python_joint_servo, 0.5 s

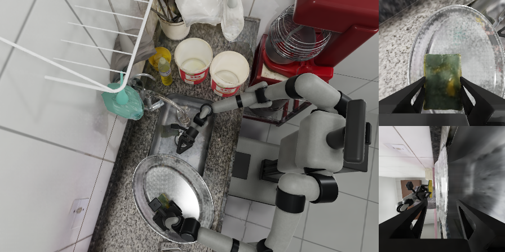R joints -15 11 -29 -71 94 42 -16, 502 95 19, 37 93 -10, -3 -9 -100, 64. L joints -13 63 -3 -108 25 54 -47, 504 362 73, 40 -29 -87, -57 -82 1, 64. Camera 401 246 1197, 7 -24 -97, -97 -22 -1
right.servo_j([-0.259, 0.198, -0.510, -1.248, 1.633, 0.736, -0.284])
right.gripper.move(0.064)
left.servo_j([-0.224, 1.100, -0.056, -1.879, 0.429, 0.939, -0.814])
left.gripper.move(0.064)

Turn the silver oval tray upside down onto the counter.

right.servo_j([-0.200, 0.407, -0.663, -1.672, 1.422, 0.508, -0.088])
right.gripper.move(0.065)
left.servo_j([-0.222, 1.042, -0.098, -1.837, 0.385, 0.910, -0.789])
left.gripper.move(0.061)
